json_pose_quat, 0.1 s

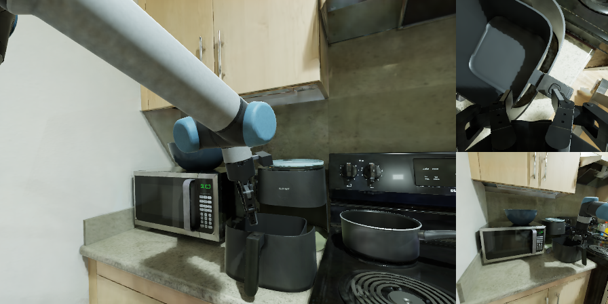R 580 -115 136, 19 -13 -97, -89 -45 -11, 52. Camera 5 -292 308, 92 38 0, 38 -92 -3
{"arm": {"position": [0.580, -0.115, 0.136], "rotation": [0.004, 0.844, -0.524, 0.115], "gripper": 0.052}}

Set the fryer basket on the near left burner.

{"arm": {"position": [0.587, -0.111, 0.139], "rotation": [0.005, 0.769, -0.637, 0.054]}}
